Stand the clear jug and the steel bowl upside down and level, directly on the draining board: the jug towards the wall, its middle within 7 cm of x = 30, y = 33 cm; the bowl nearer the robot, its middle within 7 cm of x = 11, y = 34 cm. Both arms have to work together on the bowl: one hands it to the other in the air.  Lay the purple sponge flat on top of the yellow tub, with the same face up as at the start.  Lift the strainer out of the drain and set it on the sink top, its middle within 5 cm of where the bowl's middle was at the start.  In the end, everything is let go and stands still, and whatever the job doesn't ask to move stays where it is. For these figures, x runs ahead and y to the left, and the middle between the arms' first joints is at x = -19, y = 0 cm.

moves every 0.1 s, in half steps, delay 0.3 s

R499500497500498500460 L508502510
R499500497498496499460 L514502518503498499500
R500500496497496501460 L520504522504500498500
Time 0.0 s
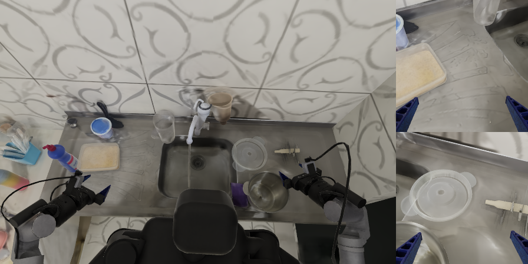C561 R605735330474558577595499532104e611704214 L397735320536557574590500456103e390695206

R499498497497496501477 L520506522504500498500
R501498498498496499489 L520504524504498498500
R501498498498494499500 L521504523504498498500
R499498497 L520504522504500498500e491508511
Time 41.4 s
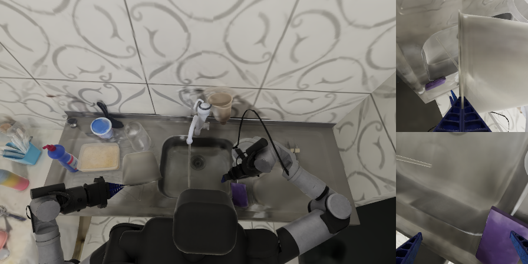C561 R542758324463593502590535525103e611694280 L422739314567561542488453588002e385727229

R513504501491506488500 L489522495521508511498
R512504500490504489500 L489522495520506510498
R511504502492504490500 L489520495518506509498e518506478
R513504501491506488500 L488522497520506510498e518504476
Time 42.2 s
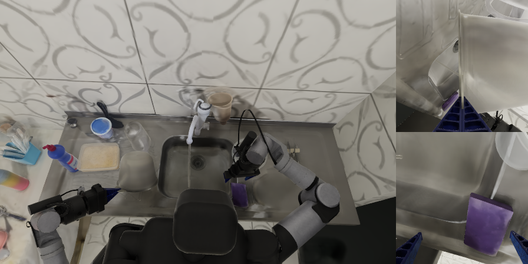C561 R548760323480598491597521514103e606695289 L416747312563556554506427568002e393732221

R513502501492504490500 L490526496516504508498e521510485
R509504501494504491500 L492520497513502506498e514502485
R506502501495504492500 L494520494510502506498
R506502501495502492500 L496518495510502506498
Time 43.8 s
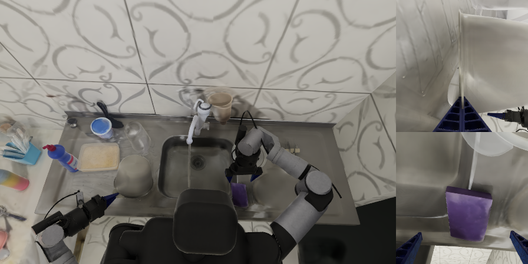C561 R554762323496597478600505505103e599687296 L411759311558546568522412541002e406741216

R503500502498502496500e491478506 L502506497504502500498
R505498503 L501506498
R503500502 L501506498504502500498
R502500501499500497500 L503506499
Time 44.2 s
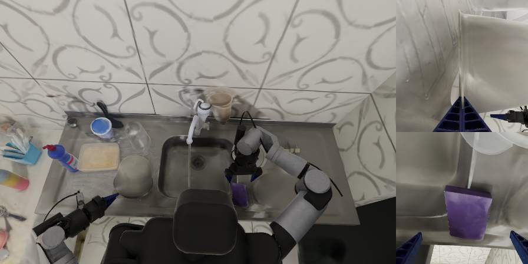C561 R554762322497597476600504504103e598686297 L410760311557545569524411539002e407741215

L504508498503502502498
R501500503498502496500 L501508498
R503500502e490484505 L501506498503500502498
R502502501e491480504 L501506498
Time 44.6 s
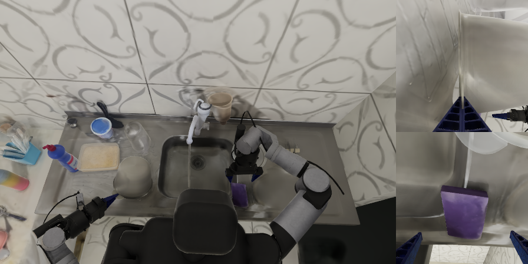C561 R555762322499597475600502504103e597685297 L410761311556543570525410536002e409742215

R503500502 L503504499
hold
hold
hold
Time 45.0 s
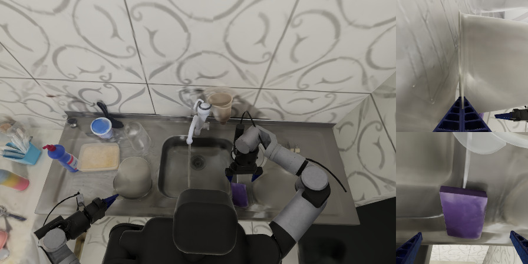C561 R555762323500597474600501503103e596683298 L409763310556543571526410534002e410742215

hold
R499510497 L502510497500502500514
R500522493 L500520496500502500513
R502530489 L499526494498500499509
R500532488 L499526494
R499532490 L499526494
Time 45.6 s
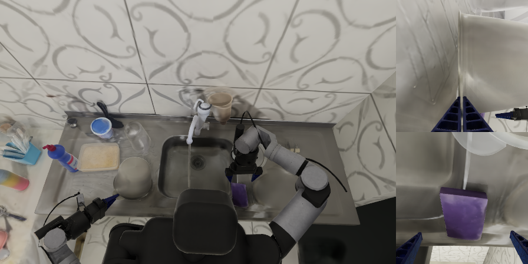C561 R555763323500597475600501503103e596683298 L410764310556542571527409533009e410743215

R499530490 L499526494
R497528489 L497526493e496494495
R497530489 L497528493e494492494
R497530489 L497528493
